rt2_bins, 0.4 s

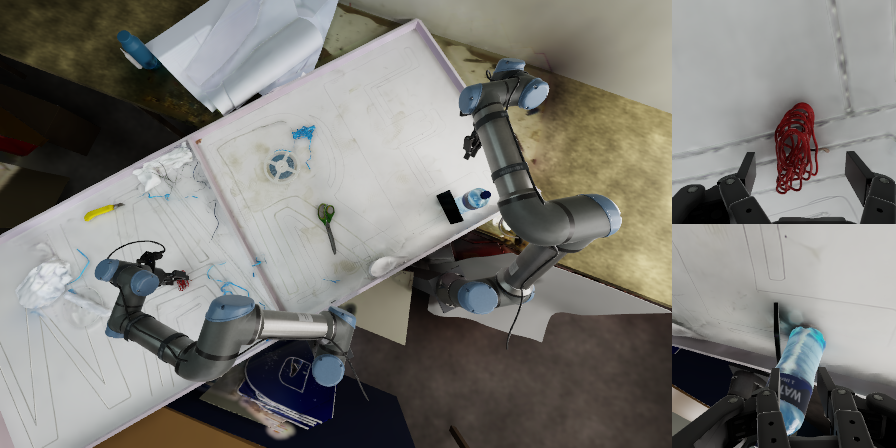R 500 -538 200, -56 29 -78, 0 -94 -34, 33. L 545 794 25, -30 -10 -95, -12 -98 15, 74. Camera 376 98 1149, 10 -4 -99, -41 -91 -1

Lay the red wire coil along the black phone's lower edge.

0 128 128 128 128 128 128 158 127 128 125 128 128 128 38
